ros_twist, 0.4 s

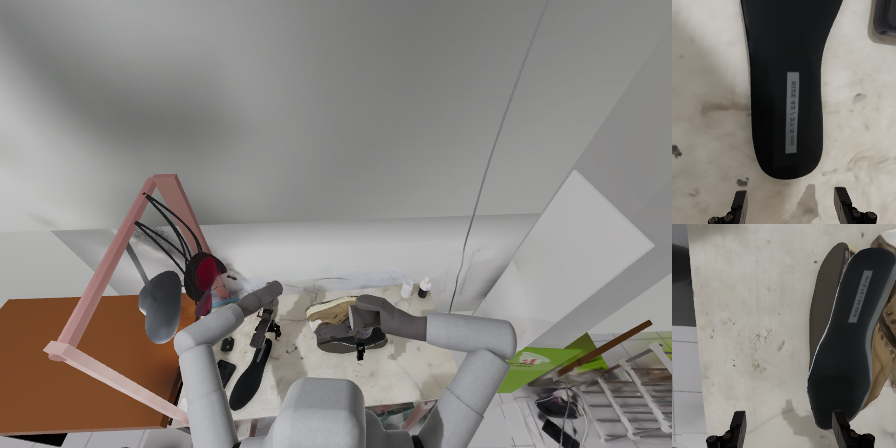R 324 -102 236, 6 3 -100, 99 8 7, 69. L 455 266 50, -14 22 -96, 22 96 19, 70. Camera -63 -34 1227, 71 -1 -71, -3 -100 -2

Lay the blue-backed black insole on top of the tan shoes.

right_twist: {linear: {x: 0.000, y: 0.000, z: 0.000}, angular: {x: 0.00, y: 0.00, z: 0.00}}
right_gripper: {position: 0.070}
left_twist: {linear: {x: -0.005, y: 0.001, z: -0.005}, angular: {x: -0.01, y: 0.01, z: 0.00}}
left_gripper: {position: 0.070}
